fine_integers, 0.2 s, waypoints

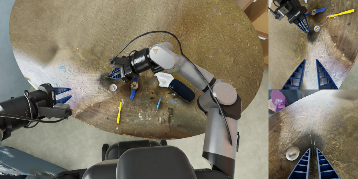R 434 94 21, -11 79 -61, 99 11 -5, 14. L 330 251 161, 43 -51 -75, -83 11 -55, 25. Camera 202 3 759, 21 -1 -98, -7 -100 0
43443,9418,2139,-15764,-17165,-7288,1401,33033,25149,16086,-17610,23127,-10987,2547

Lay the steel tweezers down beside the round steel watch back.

43551,9078,3423,-15731,-17208,-7319,1536,33037,25144,16097,-17620,23106,-10990,2590
